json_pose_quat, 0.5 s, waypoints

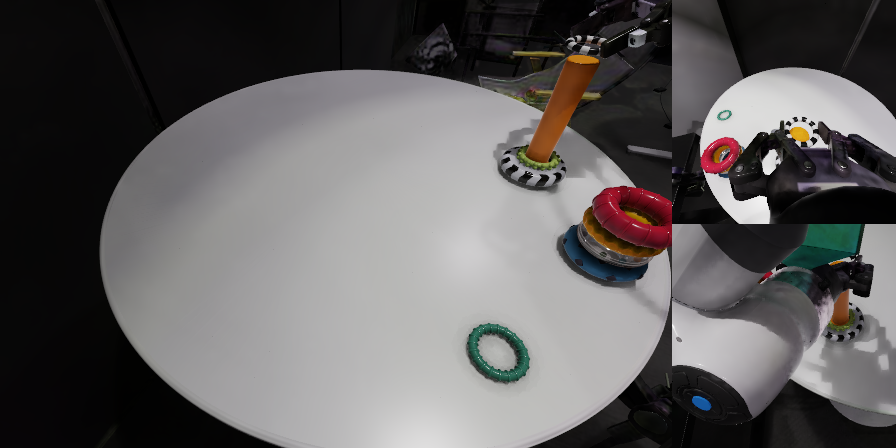R 573 6 217, 28 82 -50, 94 -33 -1, 61. Camera 282 515 359, 63 -28 -72, -42 -91 -1
{"arm": {"position": [0.573, 0.006, 0.217], "rotation": [0.290, -0.709, -0.500, -0.405], "gripper": 0.061}}

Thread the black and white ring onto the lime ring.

{"arm": {"position": [0.585, 0.007, 0.168], "rotation": [0.289, -0.706, -0.503, -0.405], "gripper": 0.045}}
